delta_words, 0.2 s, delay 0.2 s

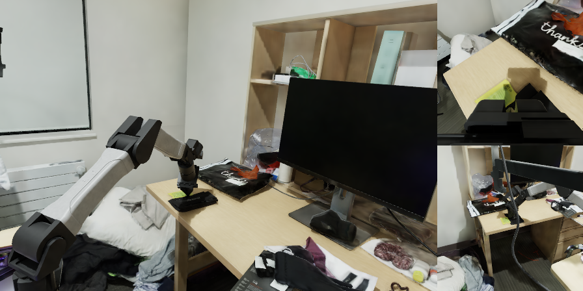R -90 486 969, 5 76 65, 100 1 -8, 0. Camera 509, 2 27 96, 100 -7 0

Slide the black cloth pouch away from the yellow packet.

R right 2 down 6 near 1 cw 2
